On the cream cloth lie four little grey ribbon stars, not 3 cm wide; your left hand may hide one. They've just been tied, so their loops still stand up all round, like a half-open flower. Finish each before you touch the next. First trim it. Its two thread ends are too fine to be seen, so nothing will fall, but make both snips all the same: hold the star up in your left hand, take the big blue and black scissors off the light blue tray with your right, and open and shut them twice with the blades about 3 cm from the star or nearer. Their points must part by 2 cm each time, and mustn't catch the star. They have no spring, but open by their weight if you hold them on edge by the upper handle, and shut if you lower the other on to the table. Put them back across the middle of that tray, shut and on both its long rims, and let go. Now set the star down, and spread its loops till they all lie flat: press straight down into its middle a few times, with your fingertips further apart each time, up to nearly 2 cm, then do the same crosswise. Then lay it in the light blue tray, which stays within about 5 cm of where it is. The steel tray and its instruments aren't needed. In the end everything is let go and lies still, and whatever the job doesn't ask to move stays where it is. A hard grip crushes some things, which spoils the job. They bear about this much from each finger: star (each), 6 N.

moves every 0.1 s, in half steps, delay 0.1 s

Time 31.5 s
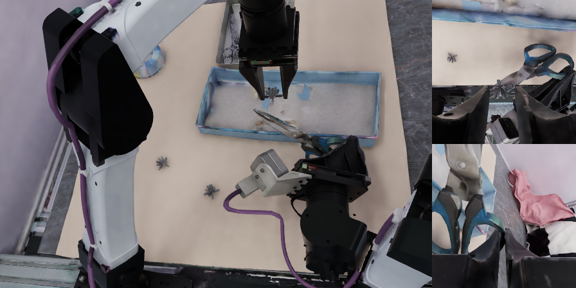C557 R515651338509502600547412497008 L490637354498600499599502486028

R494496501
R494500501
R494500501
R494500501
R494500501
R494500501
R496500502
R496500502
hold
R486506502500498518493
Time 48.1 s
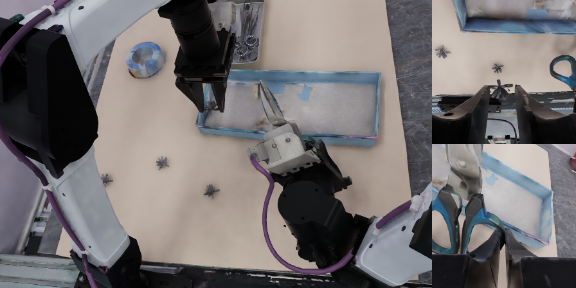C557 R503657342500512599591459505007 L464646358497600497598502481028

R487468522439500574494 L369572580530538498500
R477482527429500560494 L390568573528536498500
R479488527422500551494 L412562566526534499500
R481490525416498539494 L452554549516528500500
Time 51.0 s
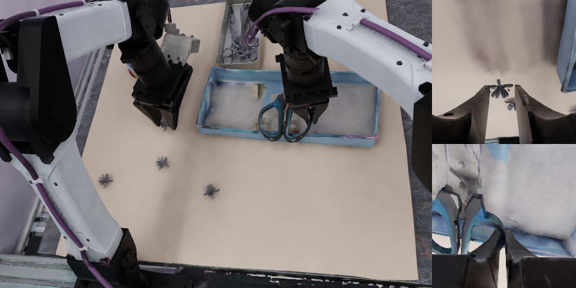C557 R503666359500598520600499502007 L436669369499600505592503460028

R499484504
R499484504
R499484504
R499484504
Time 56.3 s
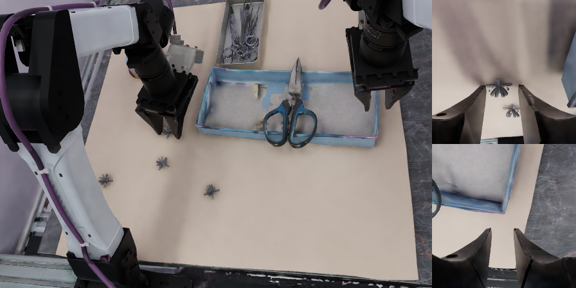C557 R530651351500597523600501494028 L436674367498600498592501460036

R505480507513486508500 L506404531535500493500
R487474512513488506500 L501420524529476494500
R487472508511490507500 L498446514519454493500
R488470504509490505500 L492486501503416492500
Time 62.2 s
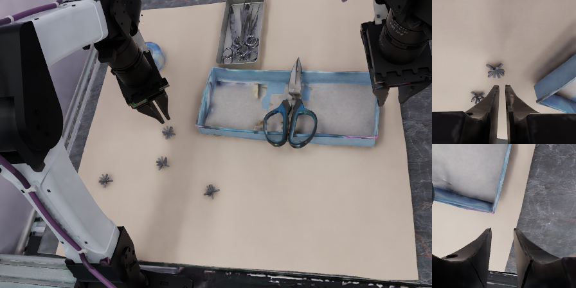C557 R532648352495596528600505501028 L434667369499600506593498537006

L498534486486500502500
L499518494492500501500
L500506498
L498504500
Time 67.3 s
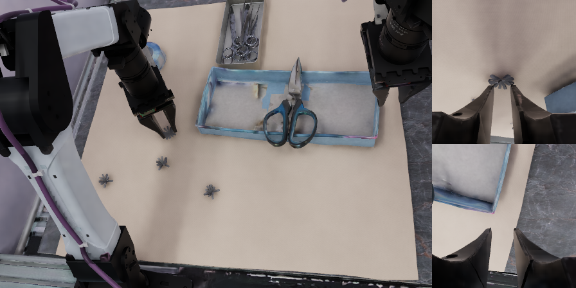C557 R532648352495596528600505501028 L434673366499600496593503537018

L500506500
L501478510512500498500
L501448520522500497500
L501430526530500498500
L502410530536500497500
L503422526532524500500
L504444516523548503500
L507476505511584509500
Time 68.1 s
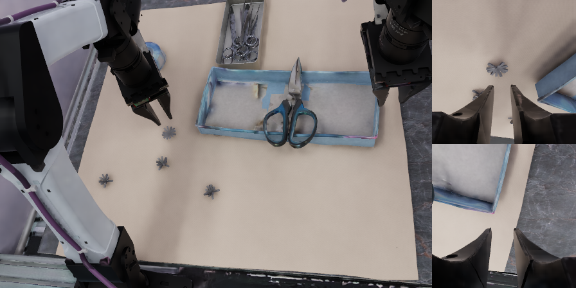C557 R532648352495596528600505501028 L434665369500600507593498536018

L508494503506612511500
L512502502504632514500
L510508501502642514500
L508512501500646514500
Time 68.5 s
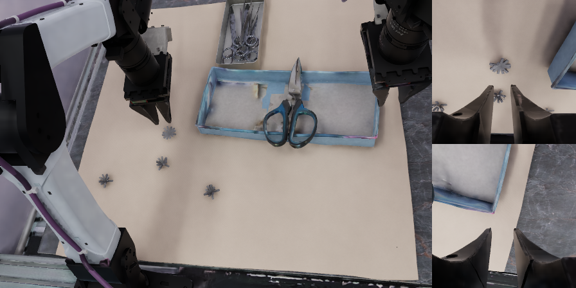C557 R532648352495596528600505501028 L435664368500600508599501486018

L506514501500648512500
L504520498497632510500
L501526492495616509500
L501520494495580507500
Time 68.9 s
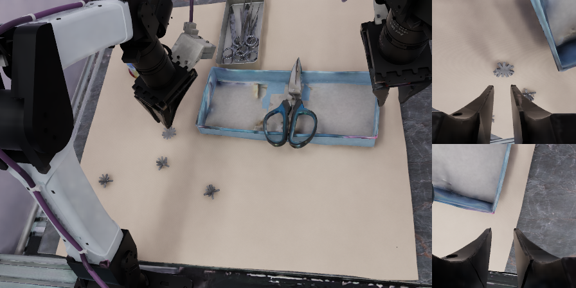C557 R532648352495596528600505501028 L437667368500600506570504429018

L502510498499550504500
L502502500502526502500
L504500499502514500500
L504500498502510500500
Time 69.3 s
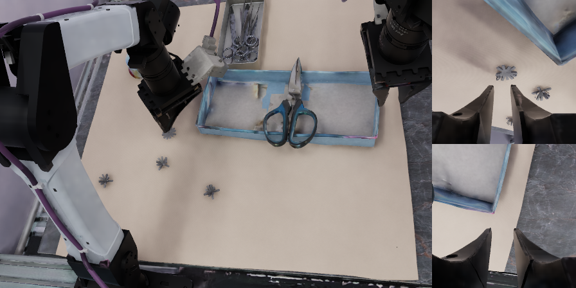C557 R532648352495596528600505501028 L436669368499600504551504414018

L505498495502508498500
L505498493
L505496495
L504492499
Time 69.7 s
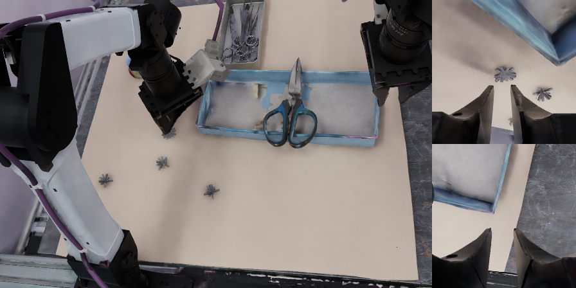C557 R532648352495596528600505501028 L436670367499600503547503412018

L502490504
L501490504
L500490502
L500494502
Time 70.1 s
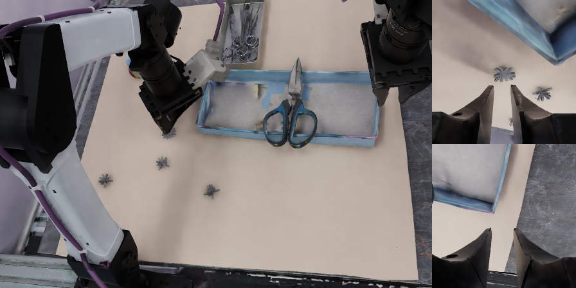C557 R532648352495596528600505501028 L436669367499600504547504412018

hold
hold
hold
L499510496496498501487
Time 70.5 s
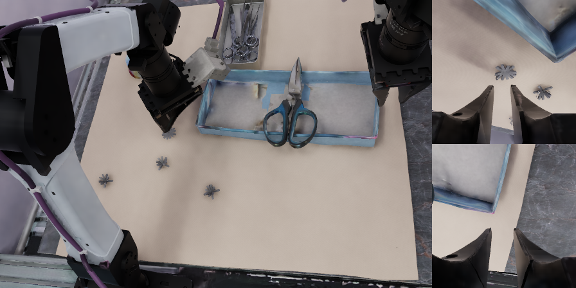C557 R532648352495596528600505501028 L436668368500600505547505412018

L499518494492498501487
L499522492490498503492
L498528488488498504500
L498532488486498504500
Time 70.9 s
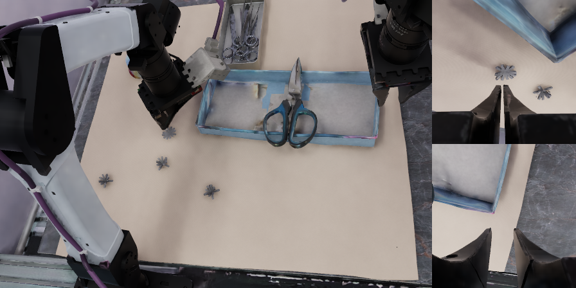C557 R532648352495596528600505501028 L436669367500600505547504412001

L498532488486498504500
L498528488488498504500
L499526490490498503500
L499520492492498501500
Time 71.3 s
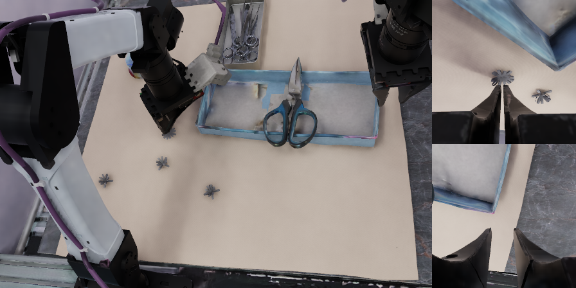C557 R532648352495596528600505501028 L436671367499600502547502412001

L499520492492498501500
L499518492492498501500
L499518492492498501500
L499518492492498501500
L499518492492498501500
L499516494492498501500
L501508496
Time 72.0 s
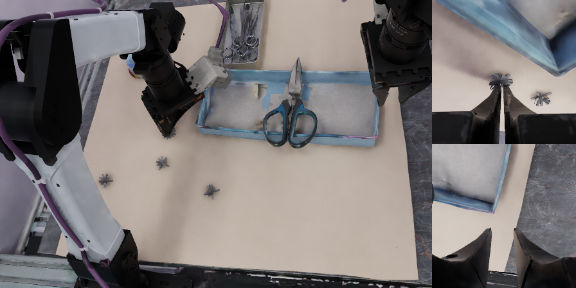C557 R532648352495596528600505501028 L436673366498600499547500412001

L502508498
L502506500
L503478510510498497500
L507448519522498495500
L507428525527498492500
L508410527533498492500
L507428521525500493500
L504458512516500496500
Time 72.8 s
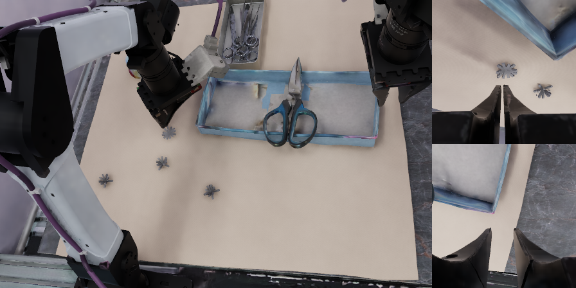C557 R532648352495596528600505501028 L437666368501600508547507412001

L500504498498500500507
L499534490488500504507
L498548484482500504506
L496552482480500505500
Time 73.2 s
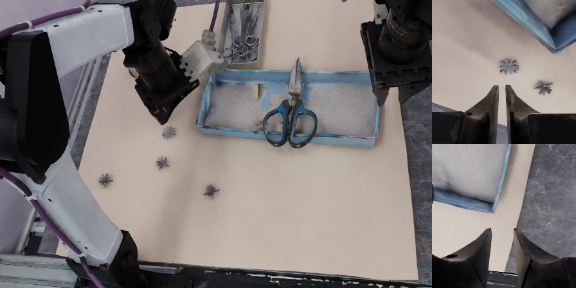C557 R532648352495596528600505501028 L437666368500600508547507412007

L498538486484500504500
L499526490490500503500
L499514494
L500506498
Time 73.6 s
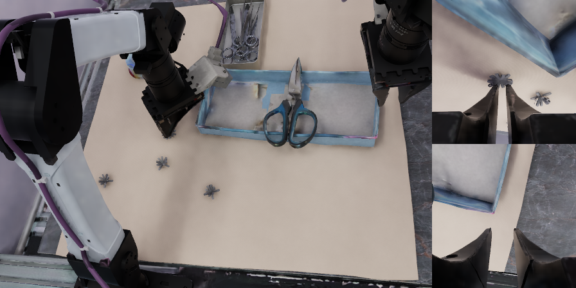C557 R532648352495596528600505501028 L436673366498600499547500412007

L500506498
L500506498
L500506498
L500506498
L500504498
L500504498
L503472508510500497500
L505440520524498495500
L507426523527500492500
L507416525531500492500
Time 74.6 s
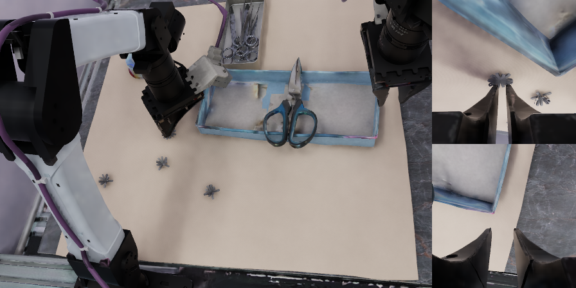C557 R532648352495596528600505501028 L436671366499600501547501412007

L504460512514500496511
L499512496496500501511
L499528492490500503508
L499522494492500501500
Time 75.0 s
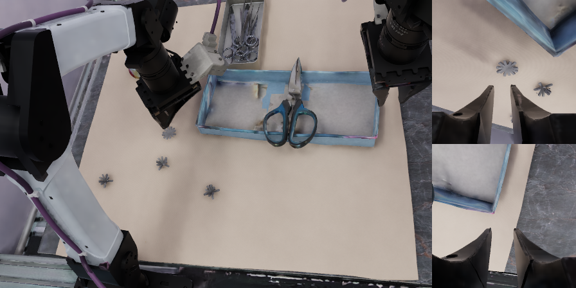C557 R532648352495596528600505501028 L437666368500600508547507412018

hold
L502488504
L502488504
L502488504
L502488504
L501488504
L501488504
L502490504
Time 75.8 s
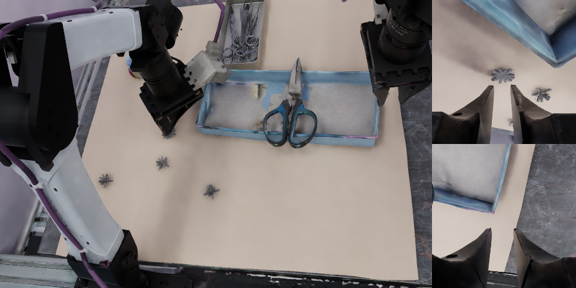C557 R532648352495596528600505501028 L436670367499600503547503412018

L502492504
L500496502
hold
hold
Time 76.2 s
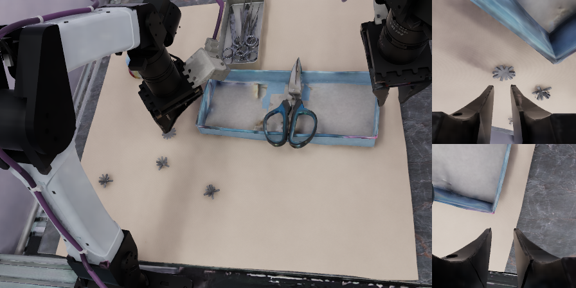C557 R532648352495596528600505501028 L437669367500600504547504412018

hold
L500508498496500502500
L499514496494500503500
L497520494492500503500
L497526492490500503500
L497530490488500504500
L496532488486500504500
L496532488488500504500
L497528490488500504500
L497524492490500503500
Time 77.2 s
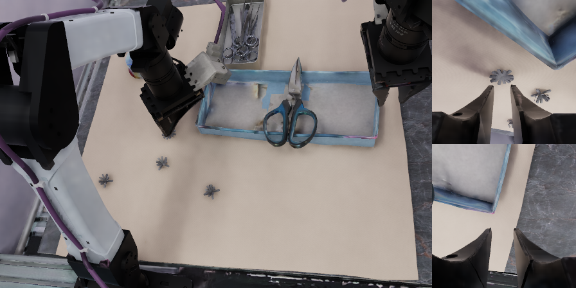C557 R532648352495596528600505501028 L436671367499600502547502412018

L497522492490500503500
L497520492492500503500
L497518494492500503500
L497516494494500503500
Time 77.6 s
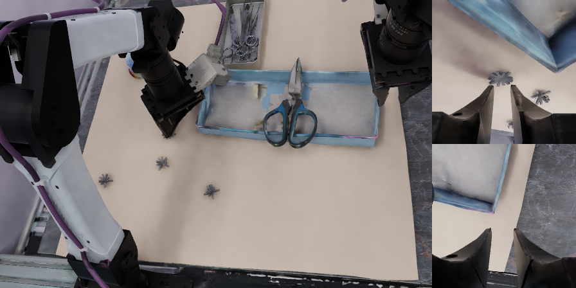C557 R532648352495596528600505501028 L436672366499600501547501412018

L497514494494500503500
L498510498
L498508498
L498508498
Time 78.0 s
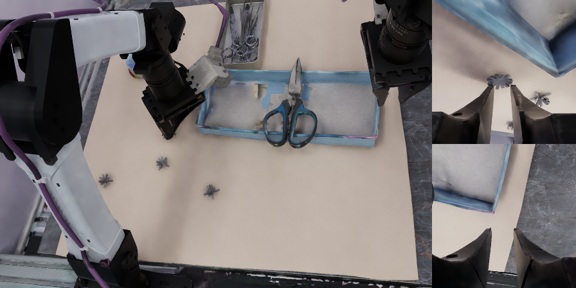C557 R532648352495596528600505501028 L436673366499600499547500412018

L498506498
L498506498
L501478508508500499500
L504450518520500495500
L505430524528500494500
L506412529533500494500
L503422526529474492521
L500446518519450491521
L495482511505412489515
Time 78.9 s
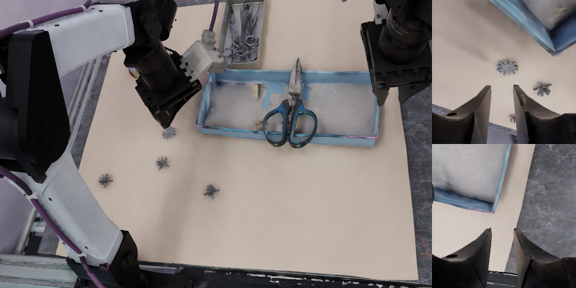C557 R532648352495596528600505501028 L437665369501600510551508414031

L493502511498384488500
L489516509493380491500
L490526503489386491500
L496514502493422495500
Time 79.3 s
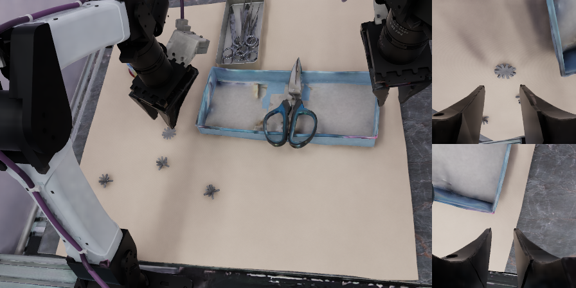C557 R532648352495596528600505501028 L436666369500600509581505442038

L501496508502452498500
L504484512506474497500
L502480516508486499500
L500480514508492499500
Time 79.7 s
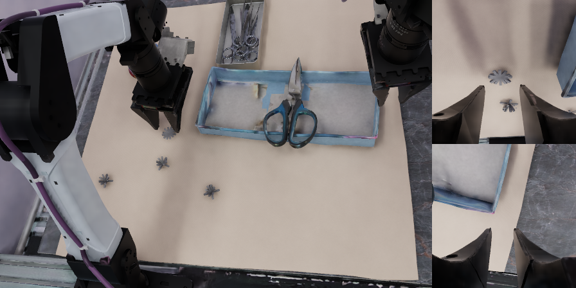C557 R532648352495596528600505501028 L436670368499600503595502470038

L500480514508494499500
L498482512506498499500
L497484510
L497486506
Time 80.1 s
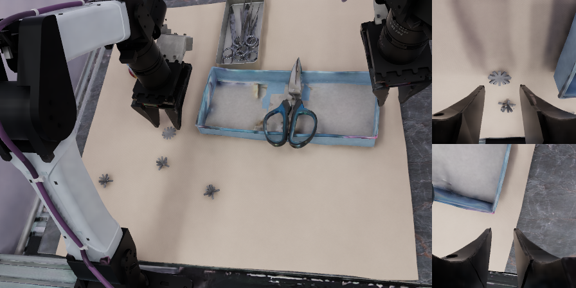C557 R532648352495596528600505501028 L436669369499600505596502472038

L496490502
L498494498
L498494498
hold
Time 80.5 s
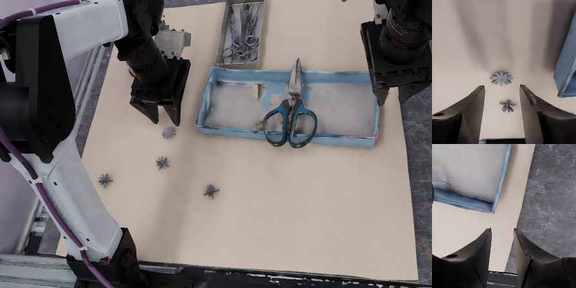C557 R532648352495596528600505501028 L436668370500600507596502473038

hold
L499502496
hold
hold
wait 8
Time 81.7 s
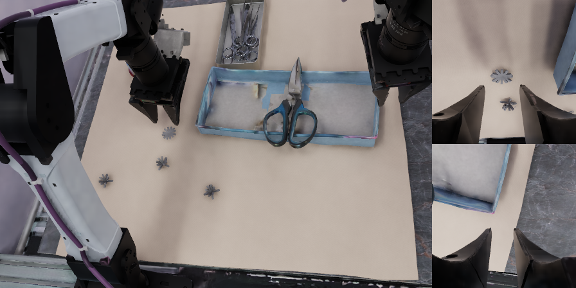C557 R532648352495596528600505501028 L436667370500600507596502472038

L499512494496500501500
L498522488492502503500
L498530484490502503500
L497538480486502504500
L497544478484502502500
L497546478482502502500
L497542480484502502500
L498536482486500502500
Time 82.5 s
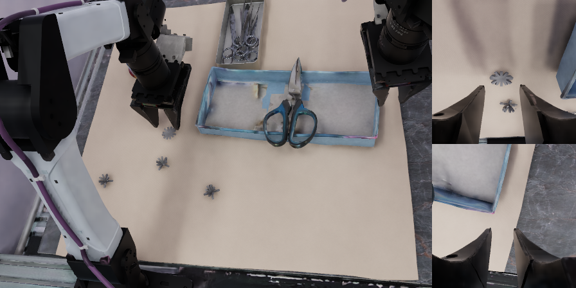C557 R532648352495596528600505501028 L436670369499600503596502471038

L498530484490500503500
L498526486490500503500
L498526486490500501500
L498524488490500501500
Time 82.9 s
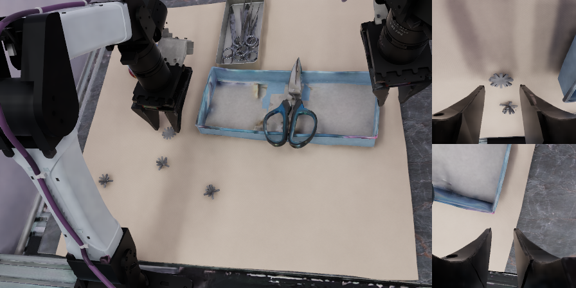C557 R532648352495596528600505501028 L436671368499600502596502471038

L499526490492500501500
L499522492492500501500
L499514494
L500504498
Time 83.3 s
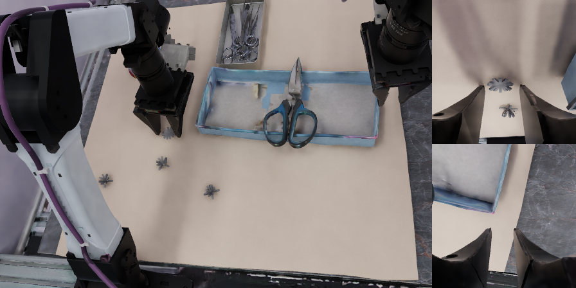C557 R532648352495596528600505501028 L435674367498600498596501471038

hold
hold
L500502500500500500487
L500502500500500500487
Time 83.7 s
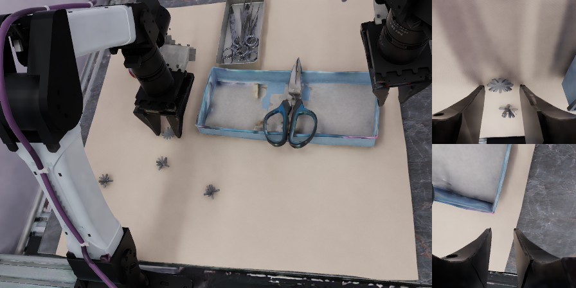C557 R532648352495596528600505501028 L435674367498600498596501471037

L500502500500500500490
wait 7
L502470500
L502438500
L523402503
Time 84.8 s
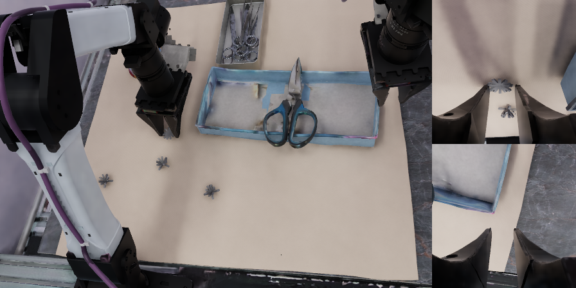C557 R532648352495596528600505501028 L436674367499600497596500471028

L543366508504498499500
L583366515508494499500
L612380508508492499500
L631418497504488499500
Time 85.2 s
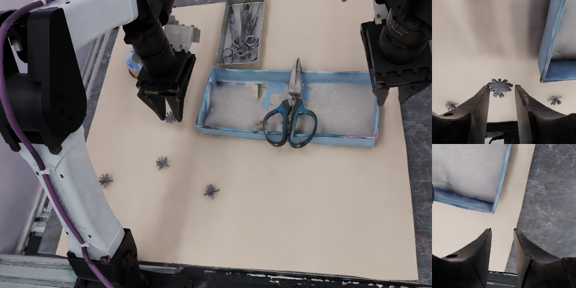C557 R532648352495596528600505501028 L440664369499600497596500470028

L634450495500486502500
L614494495498482502500
L592526496496482502500
L552532497498484502500
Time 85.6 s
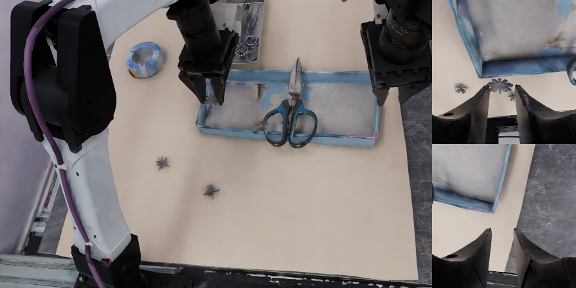C557 R532648352495596528600505501028 L463658369498600498595501470028

L530526510504486499500
L516506516510490497500
L512496517510492497500
L507492511508494497500
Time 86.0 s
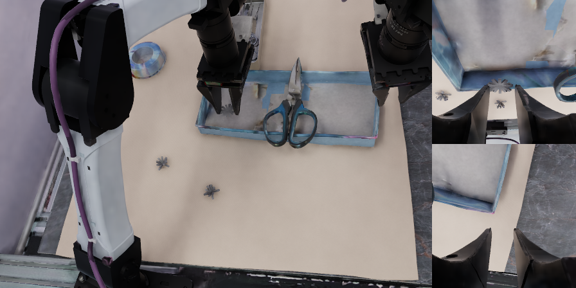C557 R532648352495596528600505501028 L467664368497600495597502474028

L505488509506496497500
L505488507506496499500
L505488505506496499500
L505488505506496499500
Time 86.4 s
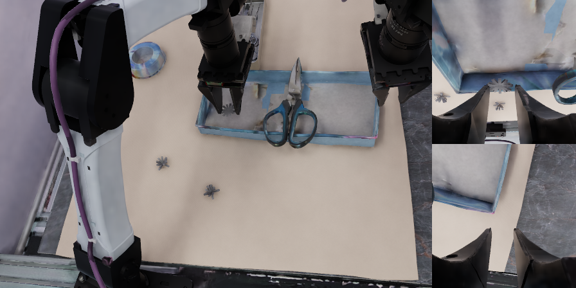C557 R532648352495596528600505501028 L468664368497600496597502475028

L503488506
L501488506
L501488504
L501488504
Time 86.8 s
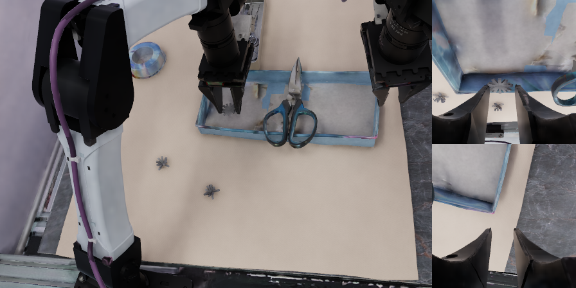C557 R532648352495596528600505501028 L468664369497600496597502477028

L502490504
L502490504
L502490504
L502494502
hold
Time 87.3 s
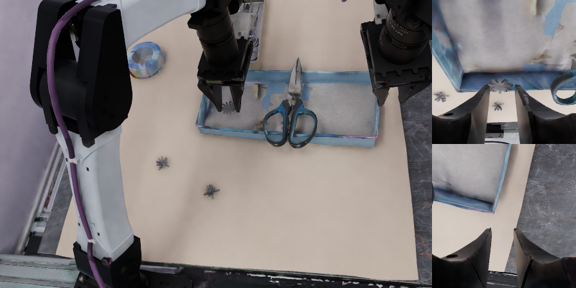C557 R532648352495596528600505501028 L468663369497600498597502477028

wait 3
L505502493
L511504489
L509508489
L507510489
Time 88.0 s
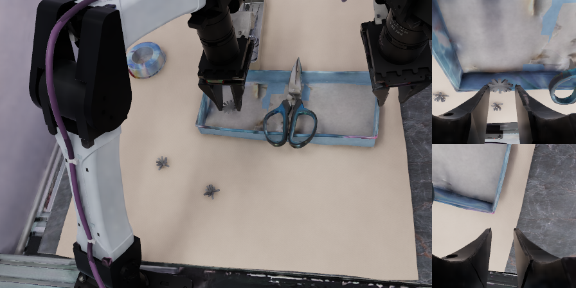C557 R532648352495596528600505501028 L468662369498600499597502477028

L501518490
L499524492
L497540492
L499550494
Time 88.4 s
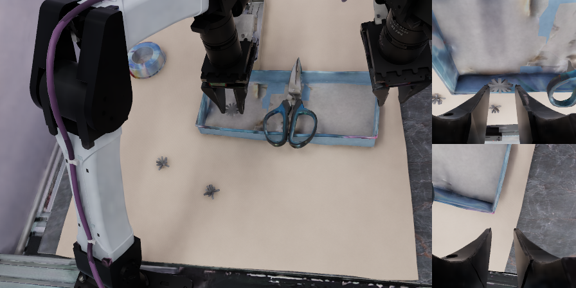C557 R532648352495596528600505501028 L469664368498600499597502477028

L499554494
L499554496
L499548496
L499546496
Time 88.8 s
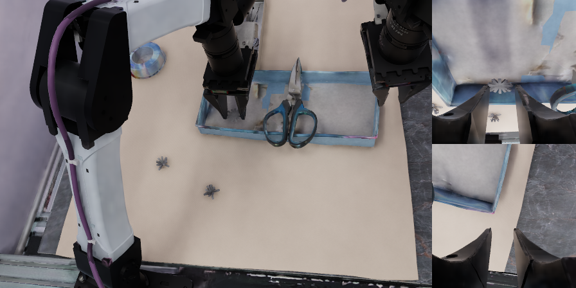C557 R532648352495596528600505501028 L469668368498600500597502477028

L497540492492502503500
L497536490492502503500
L494534487490502503500
L494536485489500506500
